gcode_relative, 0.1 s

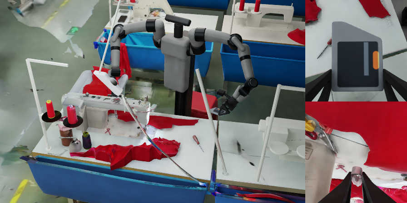R 423 -221 72, 46 26 -85, -65 75 -12, 15. L 226 457 193, 18 -52 -83, -98 -8 -16, 68. Camera 2014 1104 1600, -68 -44 -58, -54 84 0

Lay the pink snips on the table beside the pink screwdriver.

T1 G91 G1 X-8.0 Y9.6 Z1.4 A0.2 B0.0 C1.1 S0.0
T2 G91 G1 X0.0 Y0.0 Z0.0 A0.0 B0.0 C0.0 S27.0
